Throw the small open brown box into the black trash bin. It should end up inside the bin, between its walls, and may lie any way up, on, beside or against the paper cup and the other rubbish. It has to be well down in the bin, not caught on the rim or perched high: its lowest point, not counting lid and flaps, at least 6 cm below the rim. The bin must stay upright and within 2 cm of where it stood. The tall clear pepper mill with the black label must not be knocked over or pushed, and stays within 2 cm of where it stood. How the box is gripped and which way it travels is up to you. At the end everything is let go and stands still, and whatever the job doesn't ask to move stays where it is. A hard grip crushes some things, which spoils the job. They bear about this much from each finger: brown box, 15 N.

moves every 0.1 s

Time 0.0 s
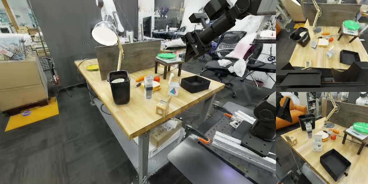C530 R559540396456566560581500559072

R493505500504498504500
R487509499508495507500
R481528490511491510500
R478543483512488511500
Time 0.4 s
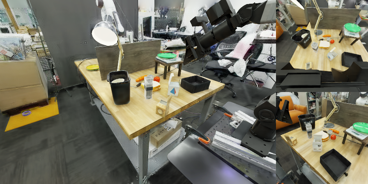C530 R557545393450559563578500562072

R475555476513486512500
R473556475514485513500
R472552475516484515500
R471547476517484517500
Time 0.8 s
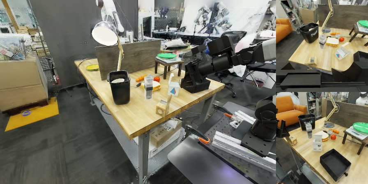C530 R553570382437551558568501574072

R474544477516486516500
R477541477514487514500
R487540480507490508500
R496538482502493502500
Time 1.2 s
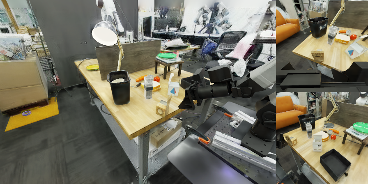C530 R550591372428546552558500581072

R497517491502496503500
R495502496503497503500
R496495499503498504500
R499498498502498502500
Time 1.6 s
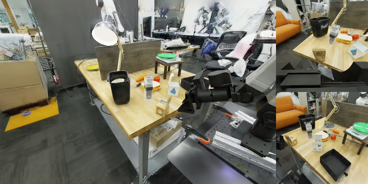C530 R548592372425542551557500583072

R501502497
R502505496
R503506495
R503507496
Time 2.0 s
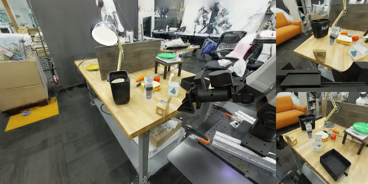C530 R548592371424541551556500583072

R503506497
R501504498
hold
hold
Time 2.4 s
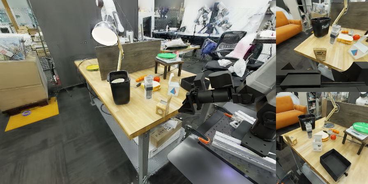C530 R549593371424542550555500583072

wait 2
R489499508502504503500
R478499515503507505500
R469506520502508504500
R461504526503508505500
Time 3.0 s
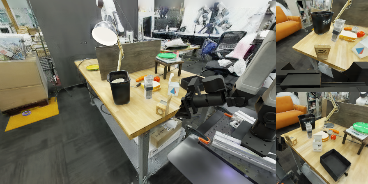C530 R544600371427547549555499583072

R463499527504507507500
R471498522503505506500
R479497519502504505500
R481498518502503504500
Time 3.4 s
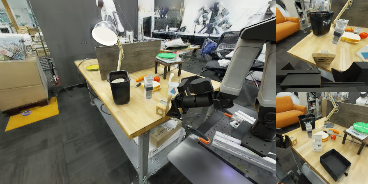C530 R536603376427545552557499582072

R481500518501503503500
R483502517501503503500
R484502516501503502500
R485502516501503502500
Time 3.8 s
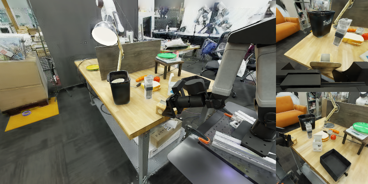C530 R531605379427544552557499582072

R489499513501503502500
R493497510501503502500
R497496507500503502500
R498496507500503502500
R498497507500503502500
R498497507500503502500
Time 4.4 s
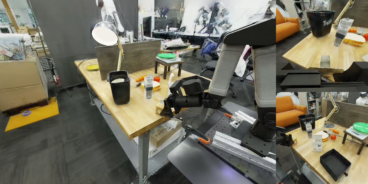C530 R529605380427544552557499582072

R498497506
R499498506
R500499504
R501500502
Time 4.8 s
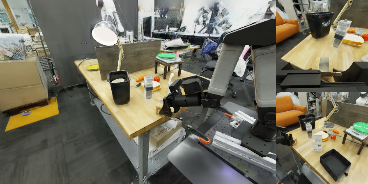C530 R529604381427542554559500581072

hold
hold
hold
R501501499500499499495
R500501499500499499495
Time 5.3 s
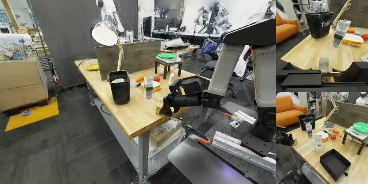C530 R529604382427542554559500580067

R500501499500499499495
R500501499500499499495
R500501500500499499495
R500501499500499500495
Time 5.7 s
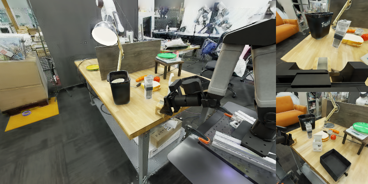C530 R529604382427542554559500580058

R500501499500500500495
R500500500500500500495
R501501500500500499495
R500501499500500500495
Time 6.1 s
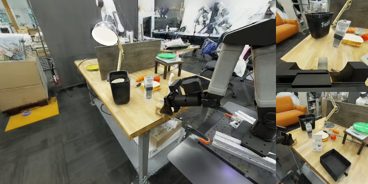C530 R529604382427542554559500580056

R500501499500500500495
R500501500500500500507
R504498495497498496500
R508495490495496492500
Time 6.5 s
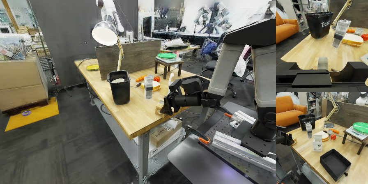C530 R529604381428544553559499581056

R503474489494490491500
R495455491494485493500
R478437499496477498500
R468432502496471500500
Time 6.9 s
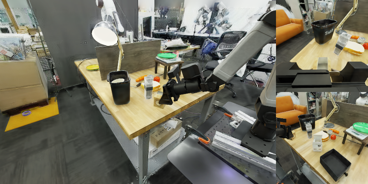C530 R524586384421544544549500587056

R465439503495467498500
R465444502494466497500
R468450501495469498500
R470457502496472498500
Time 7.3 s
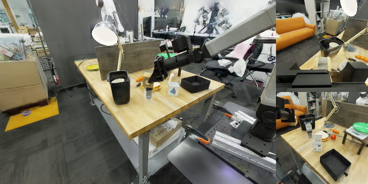C530 R509561392410538522523499597056

R479474502497479497500
R485482503498486498500
R494495498497492497500
R499501495497495497500
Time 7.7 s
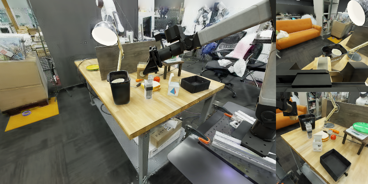C530 R503553395408538510511499599056

R502504494497496498500
R502504495498497499500
R501502497
R500501498
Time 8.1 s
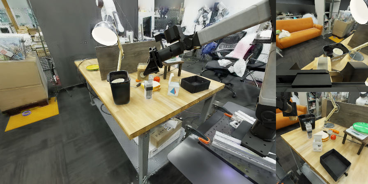C530 R503554394408540508508500600056

R500501498
hold
hold
hold
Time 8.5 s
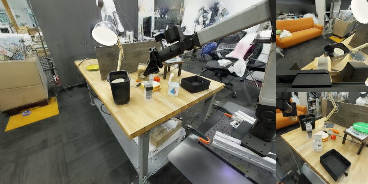C530 R503555393409540506507501600056

hold
R494499511500511500500
R489498522500522500500
R478498530501535500500
R469495534502543502500
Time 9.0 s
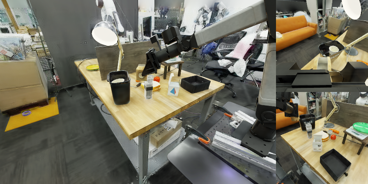C530 R501557398413543523526501597056

R462494533502548502500
R462494535503552503500
R465495537503553502500
R471498535503554501500
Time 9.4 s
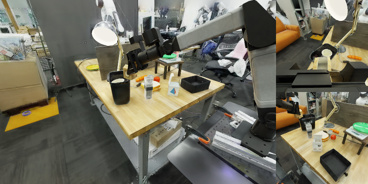C530 R484557405429542557562498579056

R471504531502550501500
R470508527502546502500
R477520518502533503500
R486529510501521503500
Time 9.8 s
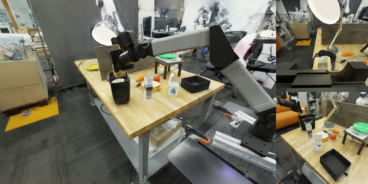C530 R469559412452537580585499552056

R502535503500512499500
R503530501499507499500
R503515501500505501500
R502507500501504502500
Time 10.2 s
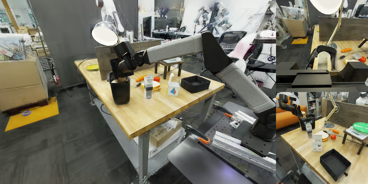C530 R469567412457539581588496548056

R501504500501504502500
R501503500501503502500
R500503500501503502500
R500503500501503502500
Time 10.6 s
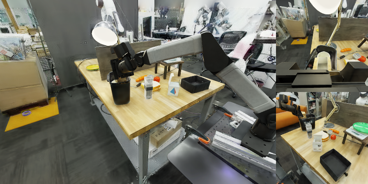C530 R469567412458539582588497547056

R500502499501502502500
R500502499
hold
R499498500
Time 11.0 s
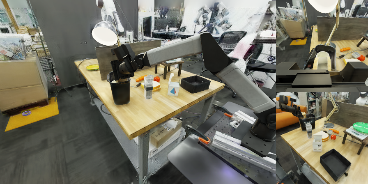C530 R470569413460538583589497545056

R499497500
R499498500
hold
hold
hold
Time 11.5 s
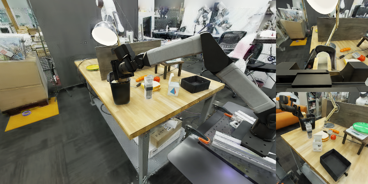C530 R470568413459537583590498544056

R500499499500500500518
R500499500500500500518
R500499500500500500513
hold
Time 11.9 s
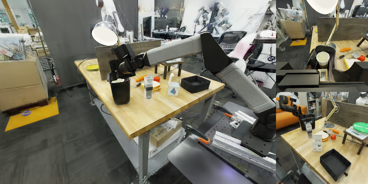C530 R470568413459537583590498544075

hold
hold
R508495495498500498500
R515492490496500497500
R528481482494500495500
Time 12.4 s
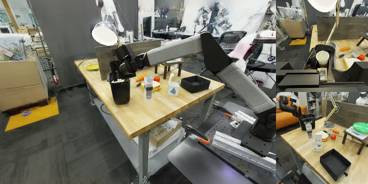C530 R472570412461540583590497544075

R538466476492500495500
R538450475493499497500
R536445475494499499500
R527455480496499501500
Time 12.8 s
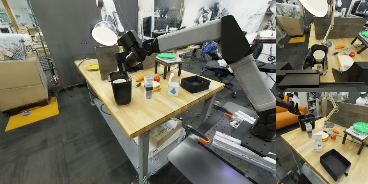C530 R482557407463544582590497543075

R520470483497498500500
R512489487497498498500
R508500490496498497500
R506502491497498497500
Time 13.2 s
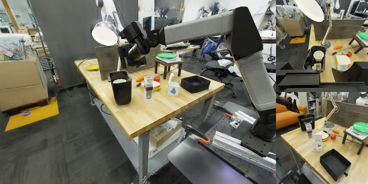C530 R485552405463545581590498543075

R504499492497498499500
R503498493498498499500
R503497493
R503496494
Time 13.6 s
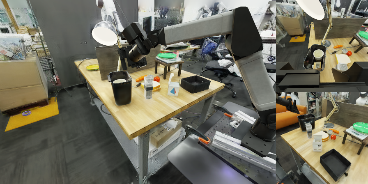C530 R485553404463547580590497544075

R502495496
R501492498
R500493500
R500496501
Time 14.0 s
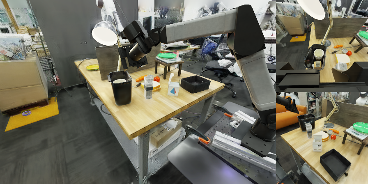C530 R486552403462547579589497545075

hold
hold
hold
hold
